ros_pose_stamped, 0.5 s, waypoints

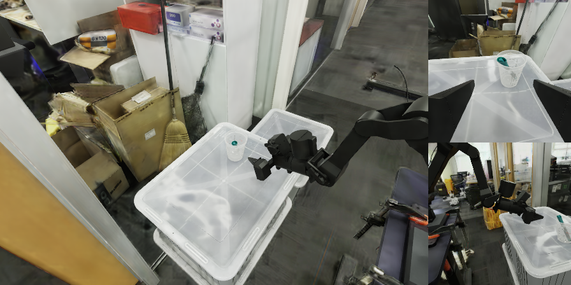R 507 -112 148, 90 -19 -38, -20 -98 2, 86. Camera 306 399 729, 44 -56 -70, -82 -57 -5
pose: {position: {x: 0.5065, y: -0.1119, z: 0.1475}, orientation: {x: 0.827, y: -0.080, z: 0.553, w: 0.063}}
gripper: {position: 0.0856}

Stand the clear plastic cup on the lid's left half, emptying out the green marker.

pose: {position: {x: 0.5460, y: -0.1409, z: 0.0683}, orientation: {x: 0.798, y: -0.103, z: 0.589, w: 0.077}}
